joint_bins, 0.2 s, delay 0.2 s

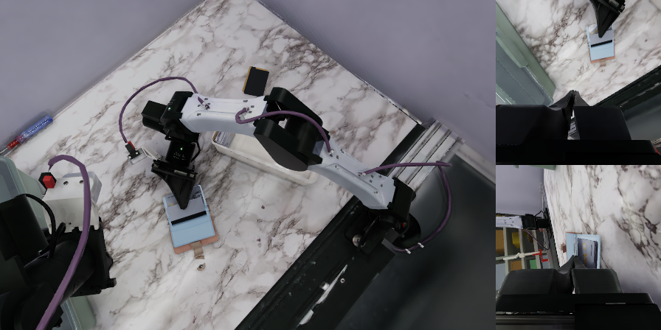R joints 23 151 123 -64 -66 -20, 364 8 31, -37 84 -39, 42 -23 -88, 0. L joints -25 98 108 -76 6 14, 320 152 243, 32 -26 -91, -64 -77 -1, 0. Camera 149 3 752, 21 -22 -95, -72 -69 0

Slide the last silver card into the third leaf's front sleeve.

128 129 127 131 128 128 0 128 128 128 128 128 128 1
